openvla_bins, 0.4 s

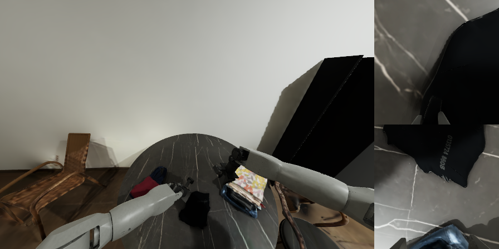R 214 340 642, -34 86 39, -26 -48 84, 44. L 2 513 775, 34 59 73, 74 31 -59, 11. Base. Camera 870, 0 -87 -49

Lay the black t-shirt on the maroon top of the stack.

128 128 128 128 128 128 129 136 71 79 132 139 126 0 128 128 128
